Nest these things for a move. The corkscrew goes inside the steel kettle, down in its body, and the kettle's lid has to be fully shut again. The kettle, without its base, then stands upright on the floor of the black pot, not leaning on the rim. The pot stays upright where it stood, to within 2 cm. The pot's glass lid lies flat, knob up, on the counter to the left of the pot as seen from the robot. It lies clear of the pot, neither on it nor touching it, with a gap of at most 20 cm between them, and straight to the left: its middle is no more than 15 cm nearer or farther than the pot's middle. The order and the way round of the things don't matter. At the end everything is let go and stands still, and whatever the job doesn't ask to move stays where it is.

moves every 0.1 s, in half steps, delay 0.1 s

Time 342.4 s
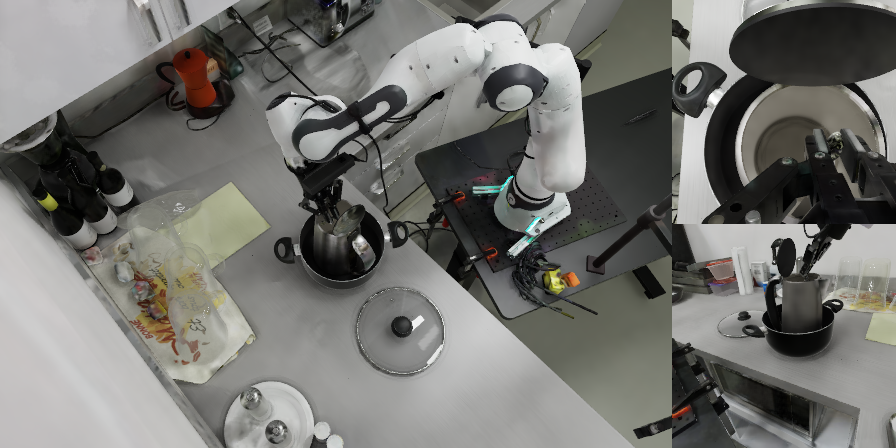C563 R503803407534585459424500435016e589697442

R526518518540506531490
R527526517528506521490
R526528515518506516490
R525526516512506509490
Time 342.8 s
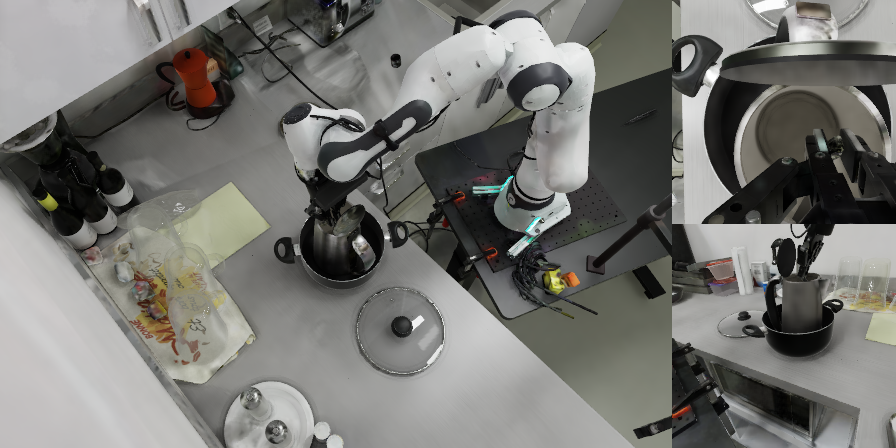C563 R504806406523593473424500435016e596692438

R523520517508506507490
R521514514507506505490
R519512510507506505490
R520514507507506505490
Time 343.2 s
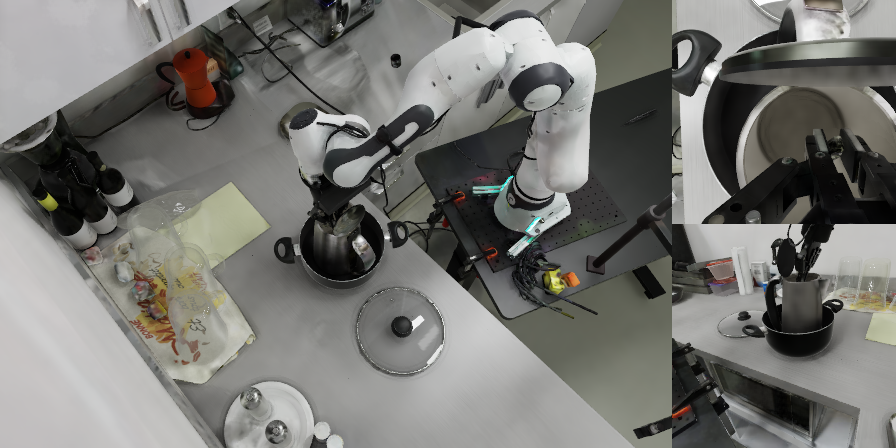C563 R506810407522594474423500436016e597692438

R519516506507504505490
R518514504507504505490
R517510507506504503490
R514506508506506503490
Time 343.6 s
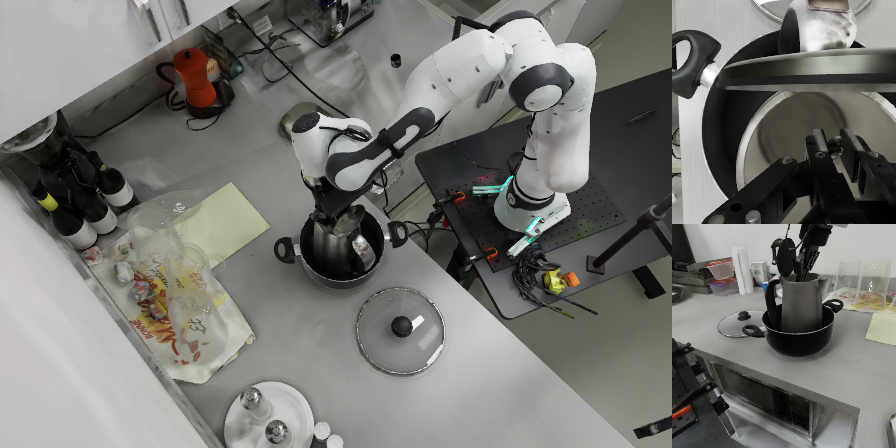C563 R506812406522594474423500436016e597692437

R512504509506506503490
R510502510505506504490
R510502510505506504490
R510502510505506504490
R511500508505504504490
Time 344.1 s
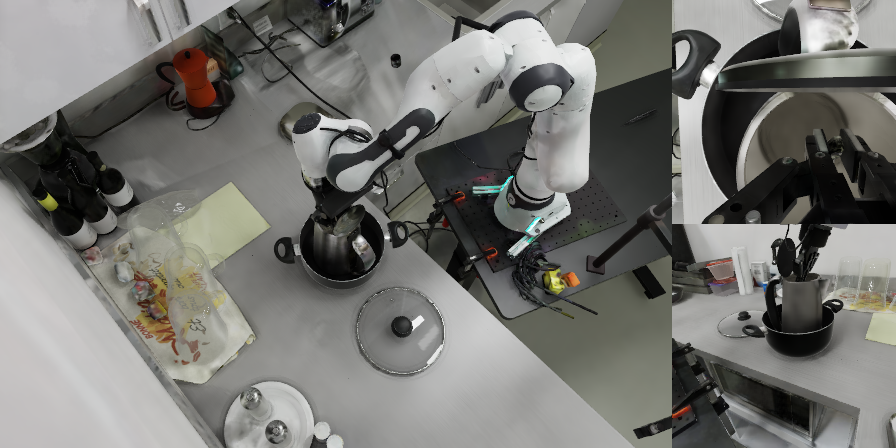C563 R507813406521594474423500436016e597692437

R512496505
R511492503
R506492503
R502494504
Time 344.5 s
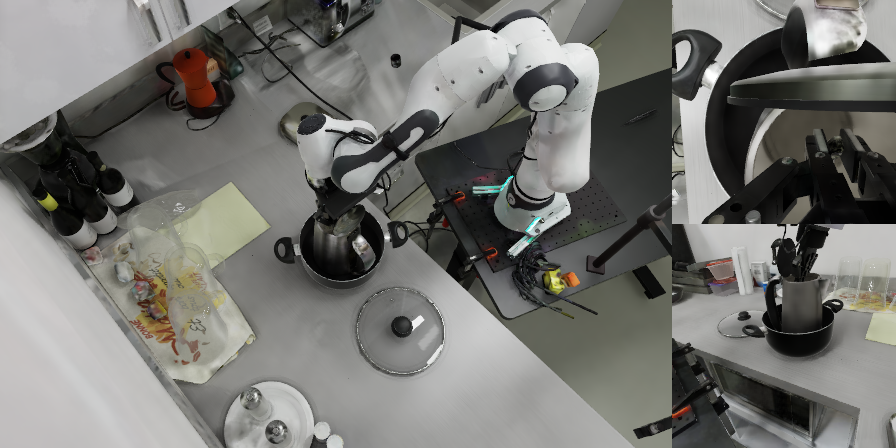C563 R508813407519595475422500438016e599691437

hold
R498504501
R497506499
R497504499
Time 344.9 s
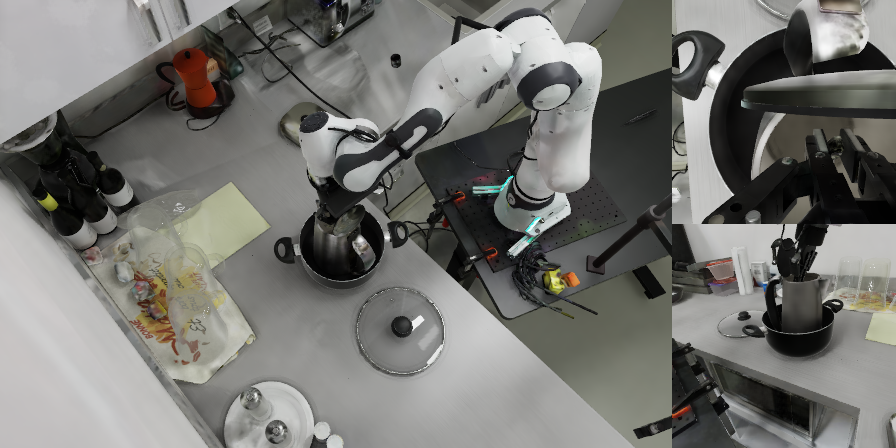C563 R509812407519595476422500438016e600690437

R497504499
R495504498
R496504497
R496504497
R496504497
R495502498
R495502498
R495500498
R495498498
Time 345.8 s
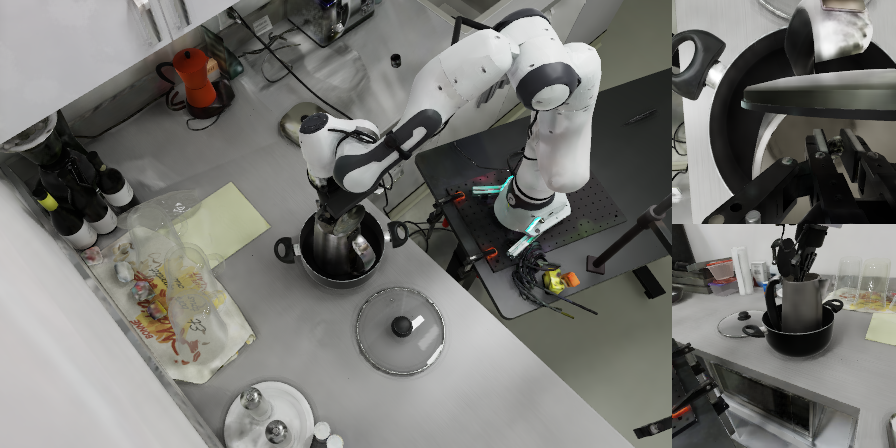C563 R509813407519595476422500438016e600690437

R496498497
hold
hold
hold
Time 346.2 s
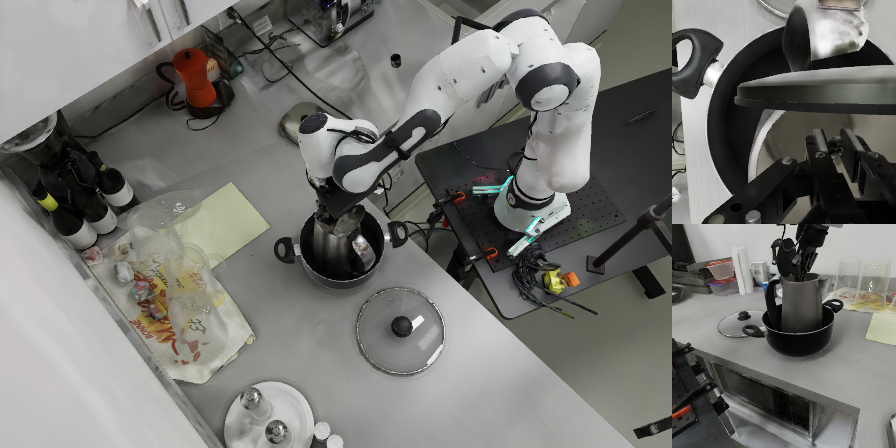C563 R508813407519595476422500438016e599691437

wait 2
R503504501
R501510502
R501512502
R501516502
R498518501
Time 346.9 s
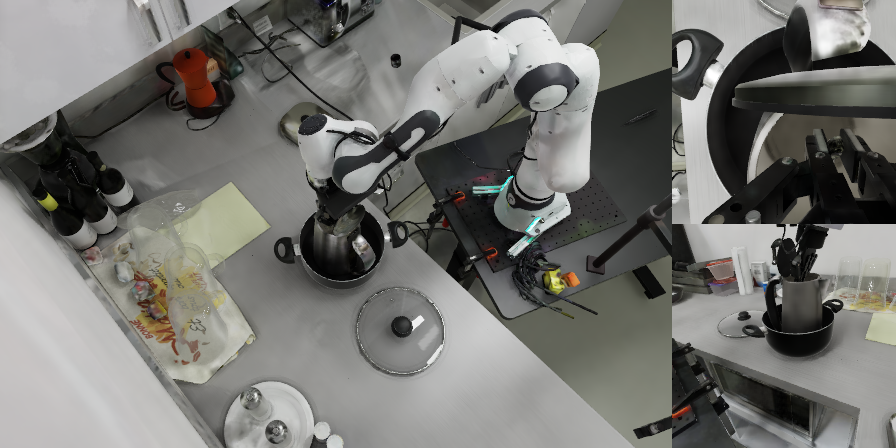C563 R508814407520595476422500438016e599691437

R498516501
R498518501
R498518501
R498516501
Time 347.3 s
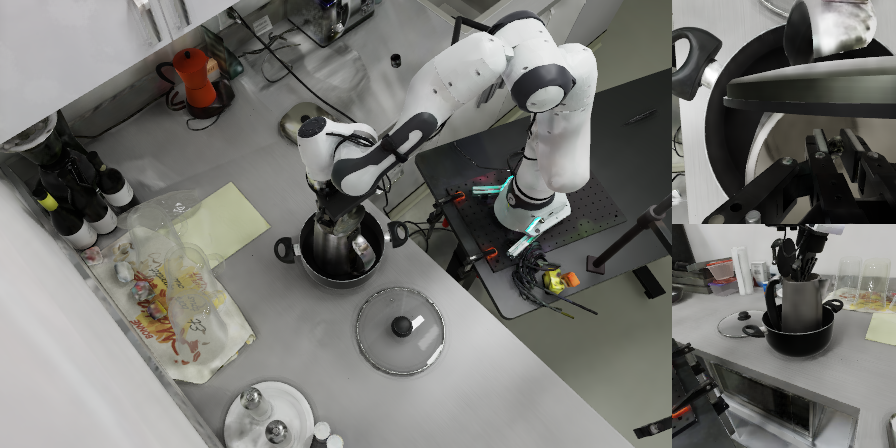C563 R508816407520595476422501438016e597692437

R498516501
R500518500
R500518500
R500518500
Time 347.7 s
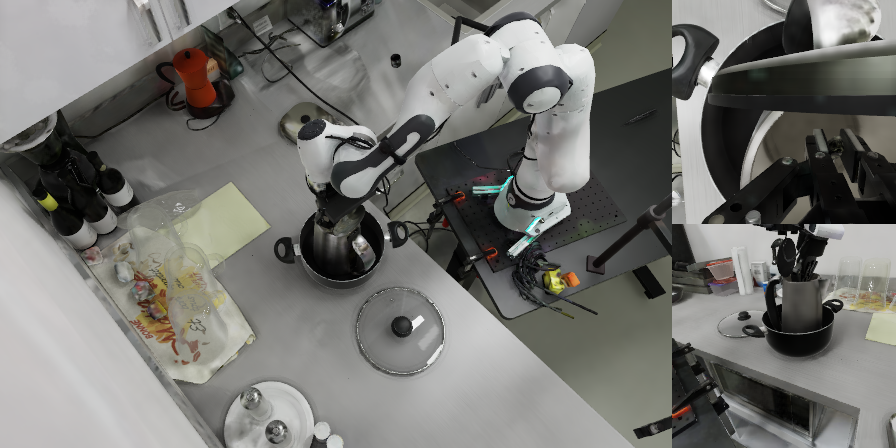C563 R508818407520595476422501438016e596692437

R501518502
R501516502
R500500500500500500490
hold
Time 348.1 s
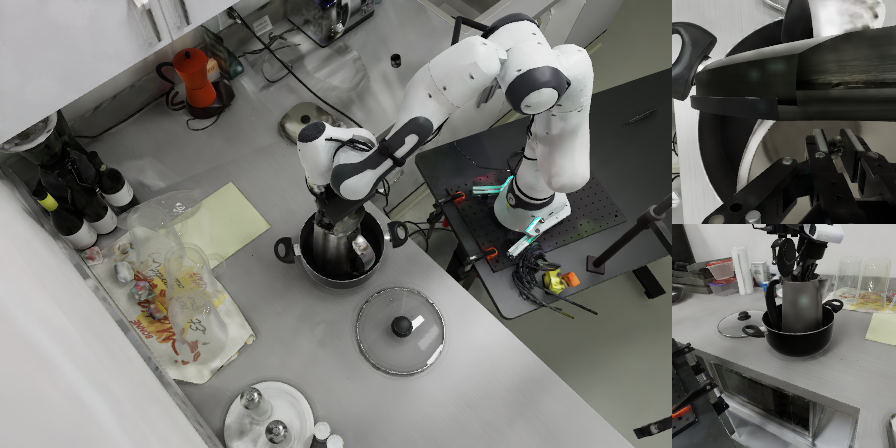C563 R508820407520595476421501438016e595693437

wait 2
R500500500500500500514
R500500500500500500508
R500500500500500500508
R500500500
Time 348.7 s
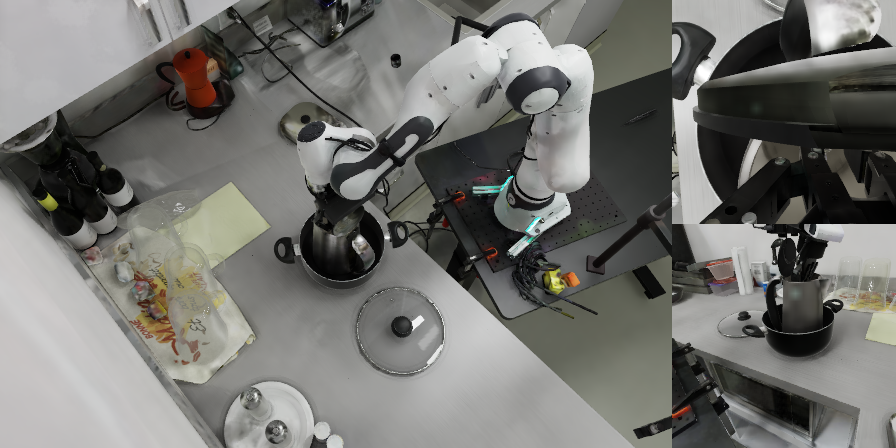C563 R508819407520595476422501438024e596693437

R500500500
hold
hold
hold
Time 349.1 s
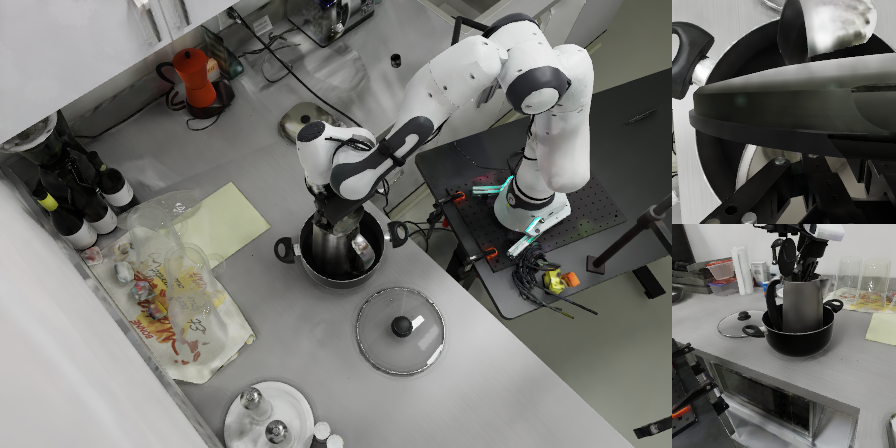C563 R507819407520595476422500438023e596693437

hold
R503480501
R503458501
R503430501
R505406502
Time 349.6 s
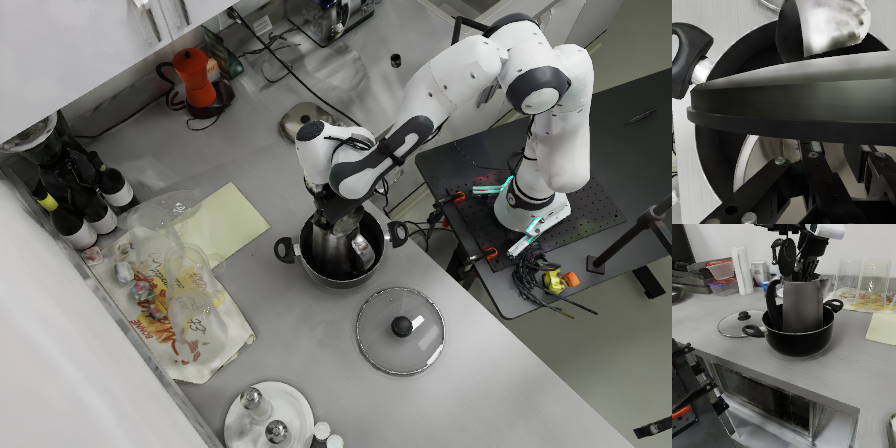C563 R507817406520595476422500438023e596693437

R509390504
R513384507
R515376508506500503493
R516368509511500508493
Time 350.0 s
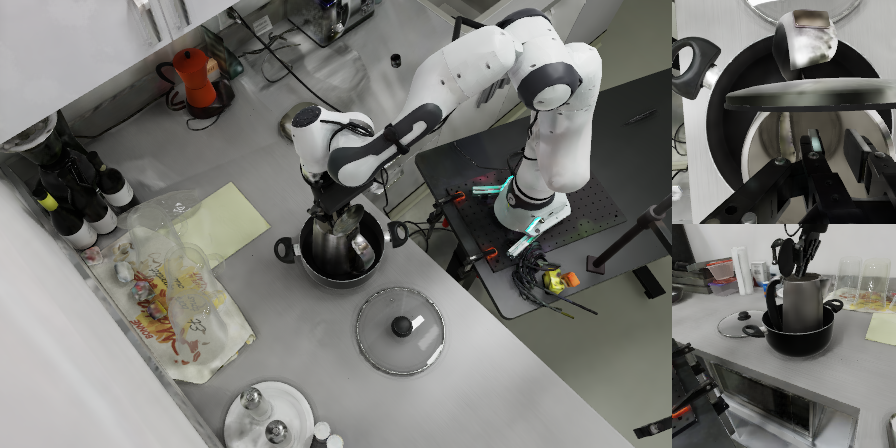C563 R505805406520595475422500438023e600690437

R517354507519500515482
R520342503527500520488
R539370483532500526487
R558404464535500527500
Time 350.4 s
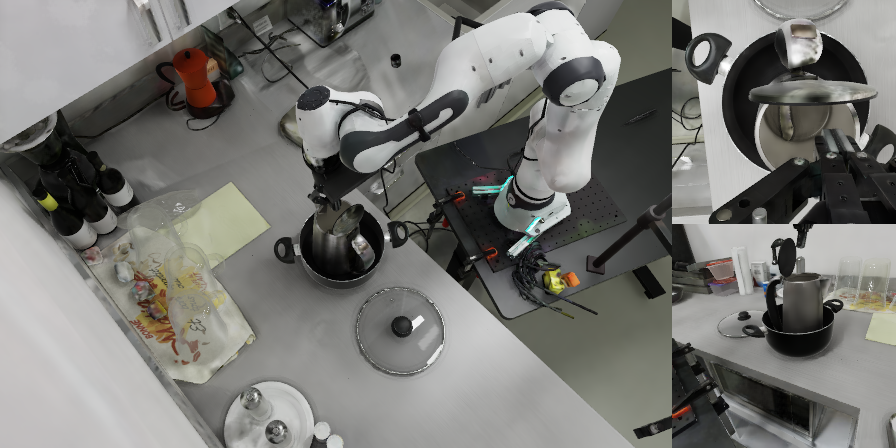C563 R505786406513598483422500438004e610686436

R562448464528500521500
R571488459527500520500
R572514456529502523500
R561522465523500522500
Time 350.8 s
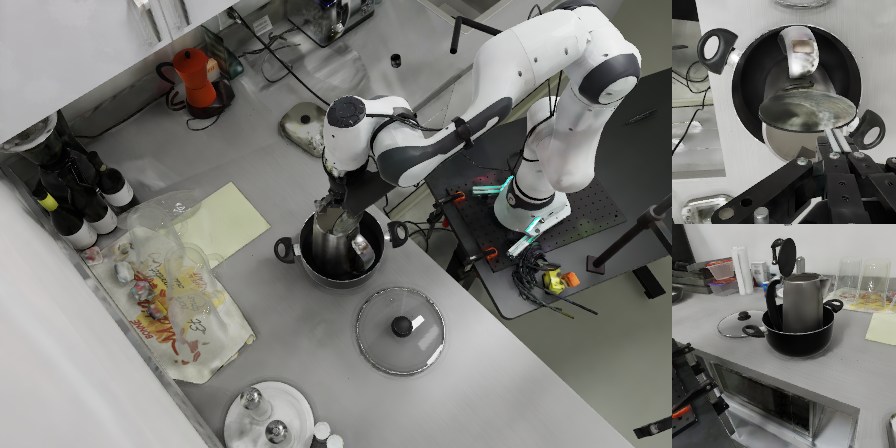C563 R511772399501600502422501438000e623682434

R547550477516500516500
R532570496508500511500
R519570510504500507500
R498564533
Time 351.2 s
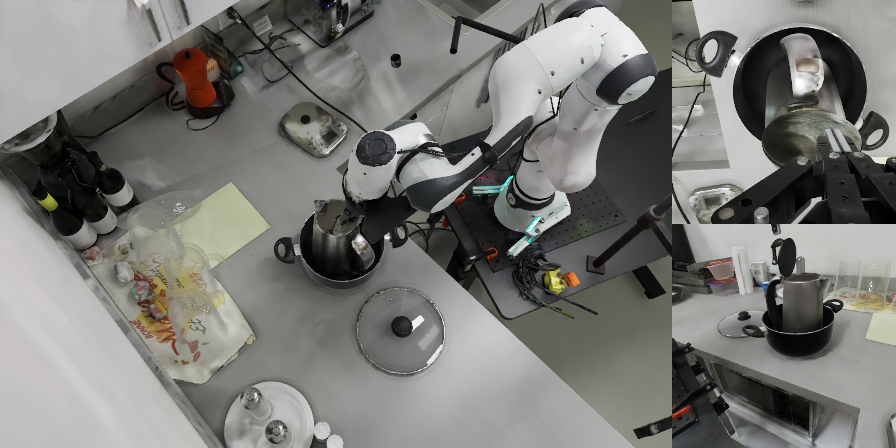C563 R517778394494599511422502438000e627681433

R477554549
R458544566
R448536576
R447538574
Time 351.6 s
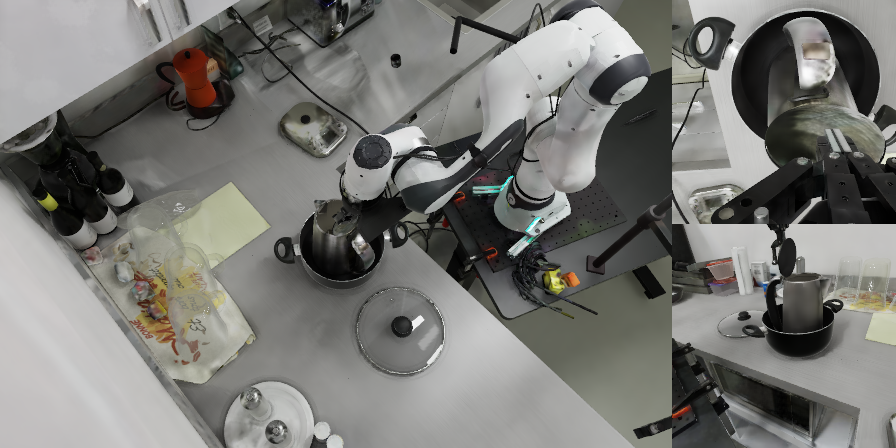C563 R514786400493599512420501440000e625682433

R449538569498494501500
R452546558498494501500
R460548547498494501500
R470542532498492501500
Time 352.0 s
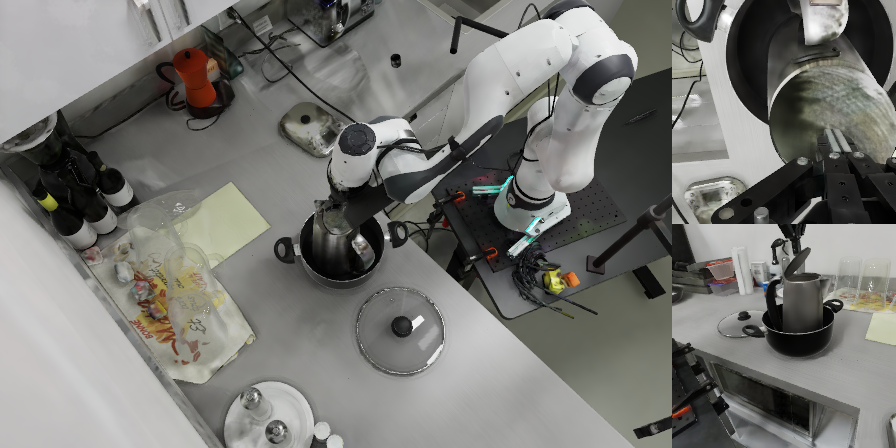C563 R507791410492599512420501440000e619683434

R477540521498492501500
R485536515498492501500
R488532511498492501500
R490528510498494501500
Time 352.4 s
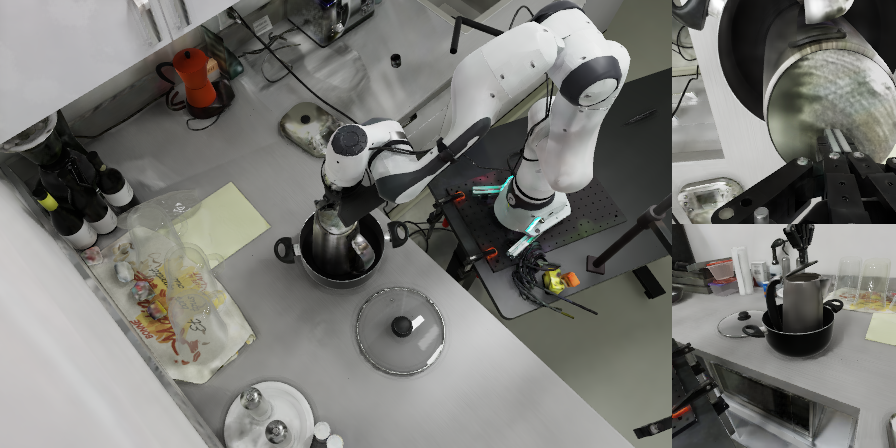C563 R504796413492599511420501440000e615684434

R494526510498494501500
R496526509498494501500
R498528508498494501500
R498532508498494501500
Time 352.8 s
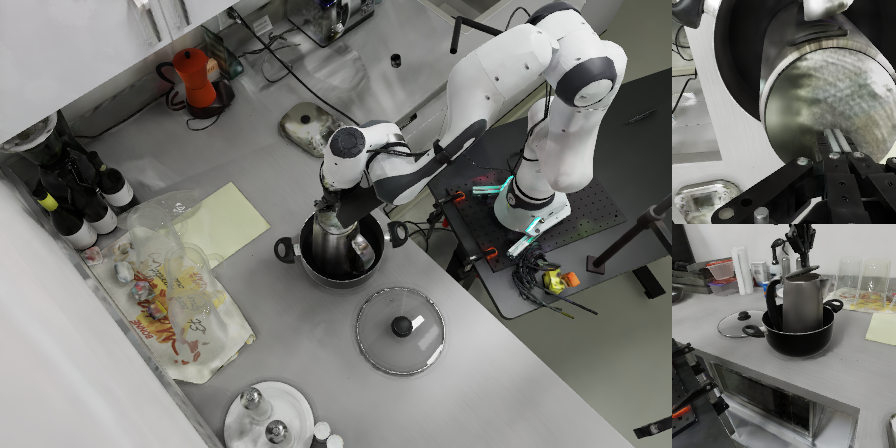C563 R503798413492599511420501440000e613684434

R498534508498494501500
R499532507498494501500
R499532507
R501530506
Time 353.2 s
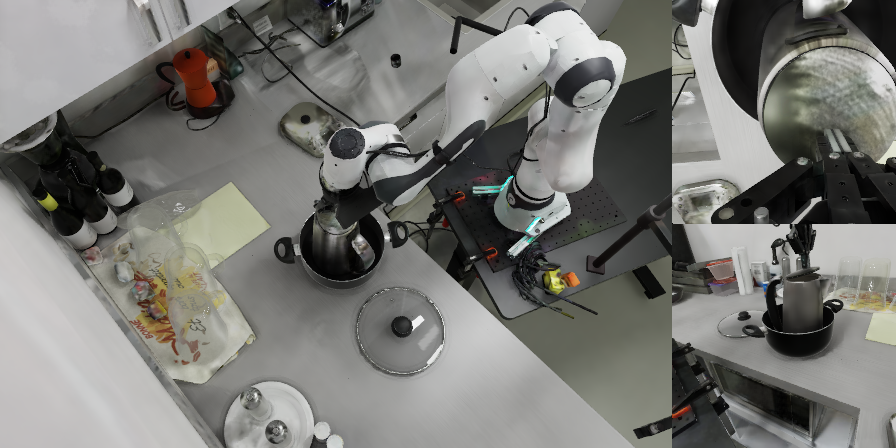C563 R503799413492599512420501440000e613685434

R501530506
R502530508
R502530508
R502530508
R502530508
R502534508
R502540508
R502544508
R504548507
R504550507
R506552506
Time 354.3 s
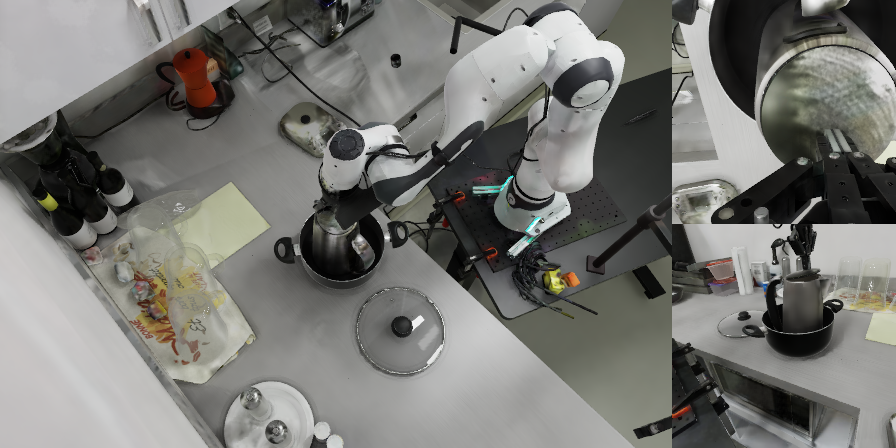C563 R502800413491599512421500439000e612685434

R507554505
R508554507
R510556506
R510554506
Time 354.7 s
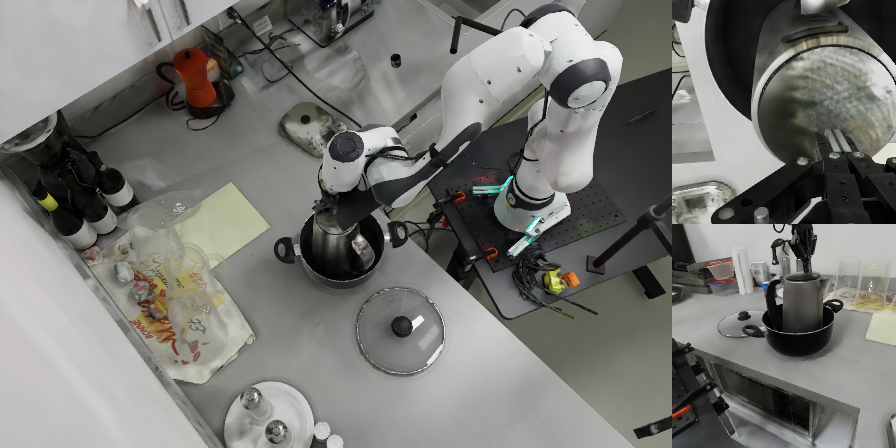C563 R502802413491599511421500439000e611685434

R500500500500500500500
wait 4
R503482501
R503462501
R508420502500500500521
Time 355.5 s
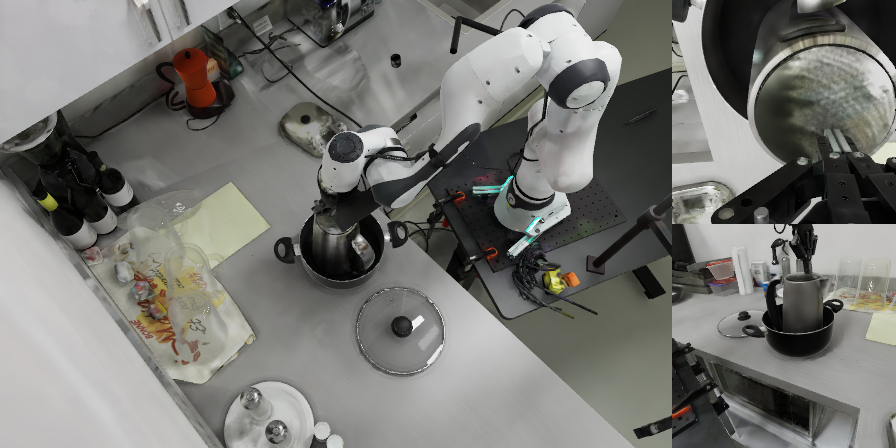C563 R501802413491599511421500439000e611685434

R516384505499500498521
R531358506499500498540
R541348505499498498540
R545374503496496497540
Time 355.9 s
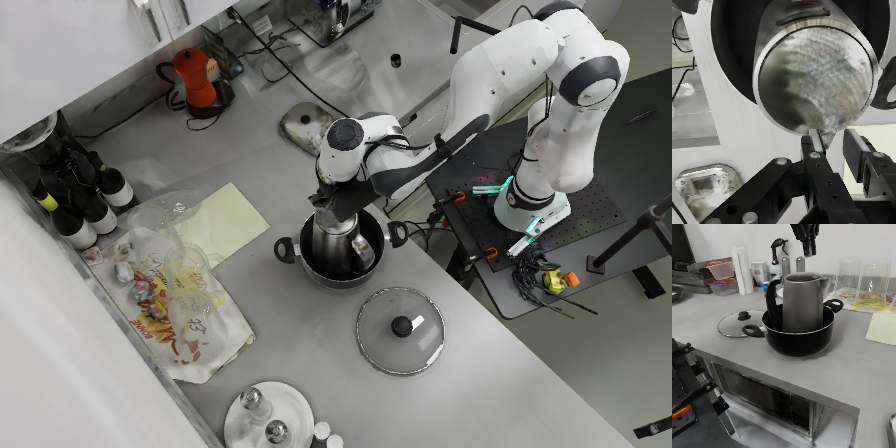C563 R500788414490599513420500440026e616684435

R542402502496494497540
R533446502495494496540
R525476500495494496539
R518494499494494494529
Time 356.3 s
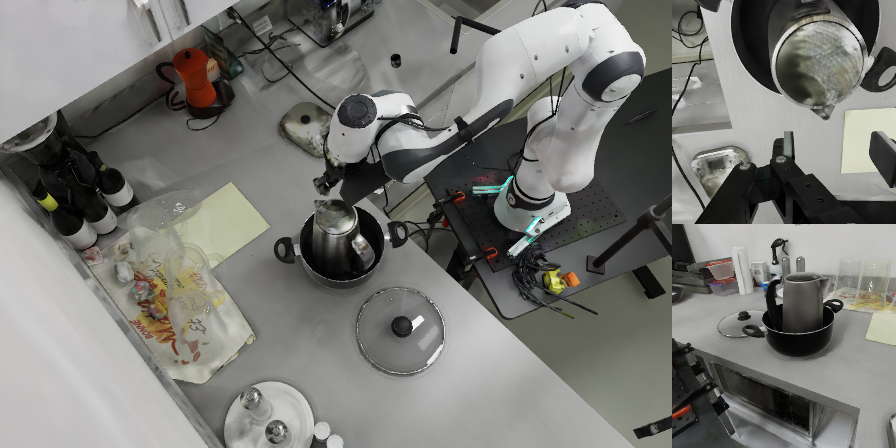C563 R504773414489598514420499441063e625682435

R517502498494494494520
R517502498494494494511
R516500496495494496500
R512500498498496496500
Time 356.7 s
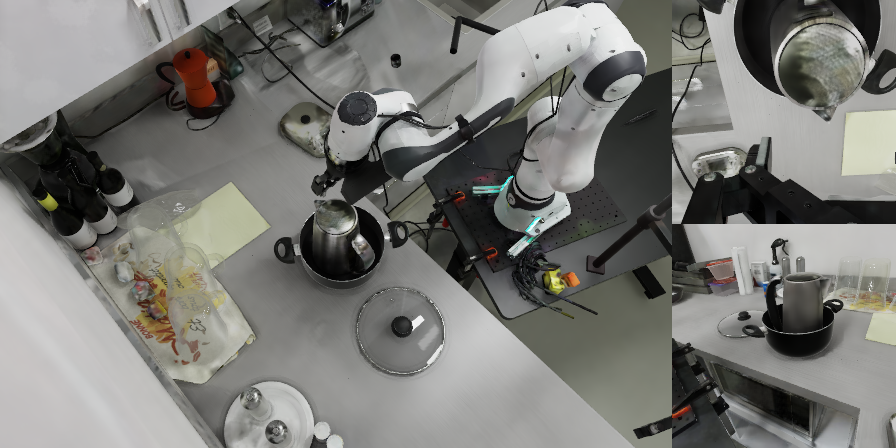C563 R505773414490599513420499440088e625681435

R511498499
R509498500
R505498502
R505498502
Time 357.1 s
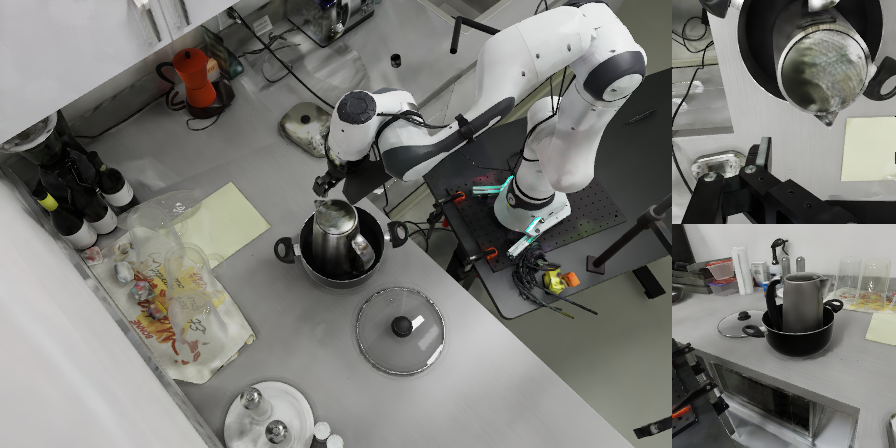C563 R506773414491599512421500439088e626681436

hold
hold
hold
hold
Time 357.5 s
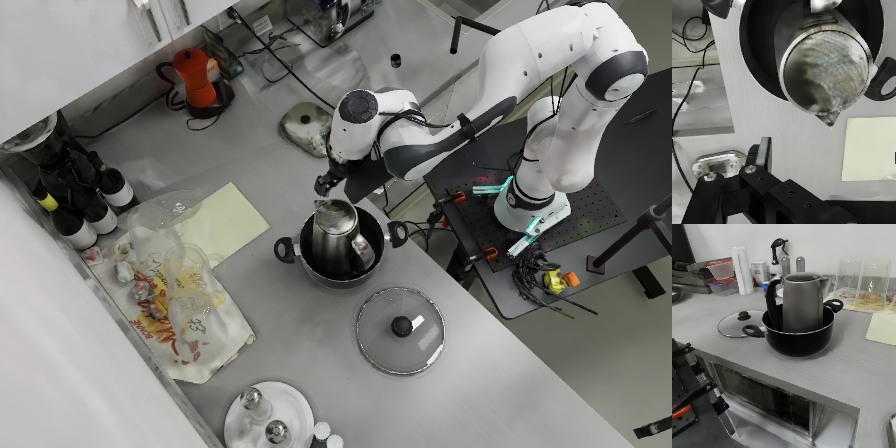C563 R506773414491599512421500439088e626681436

hold
hold
hold
hold
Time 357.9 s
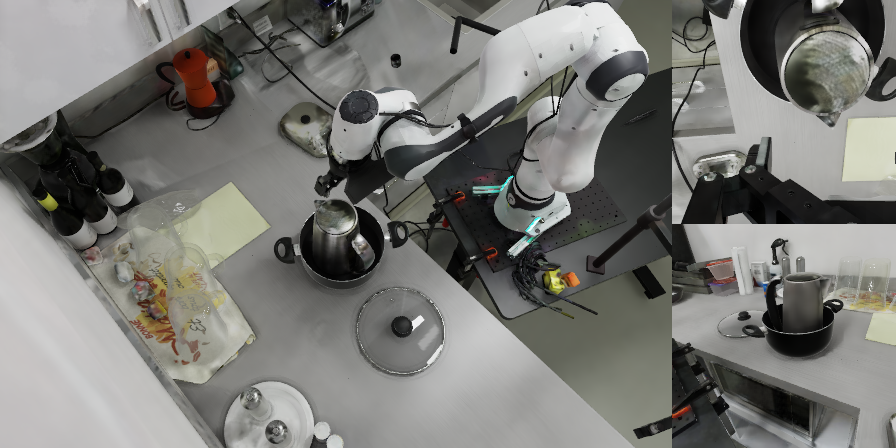C563 R507773414491599512421500439088e627681436

hold
hold
hold
hold
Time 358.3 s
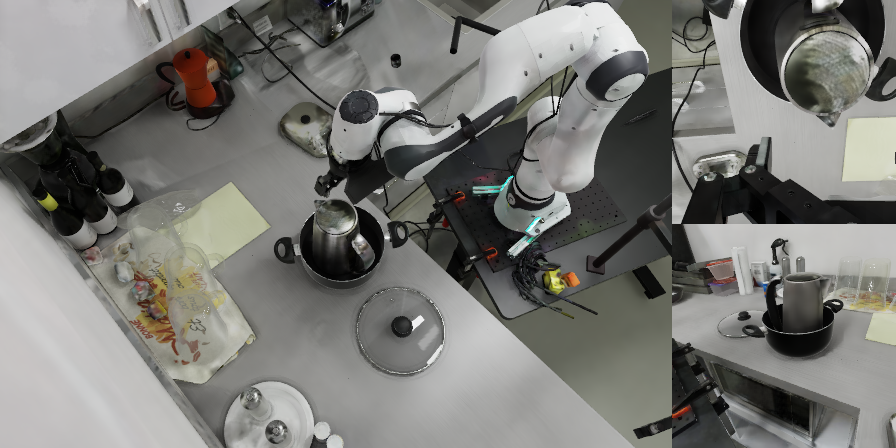C563 R507773414491599512421500439088e627681436

hold
hold
hold
hold
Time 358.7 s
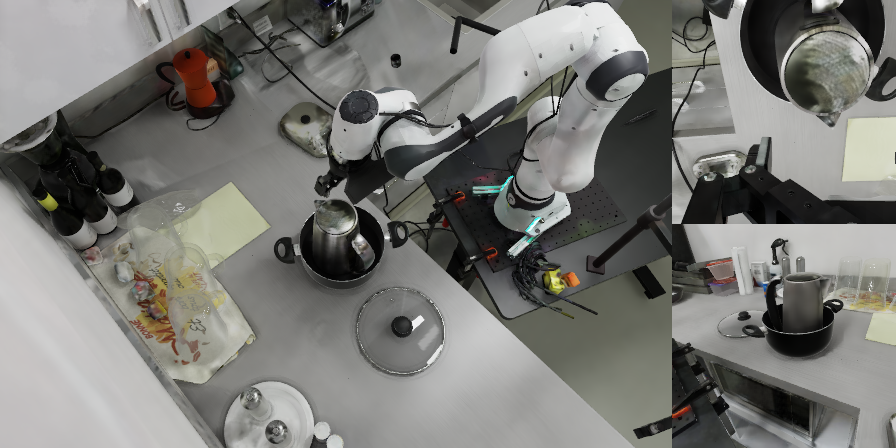C563 R507773414491599512421500439088e627681436

done
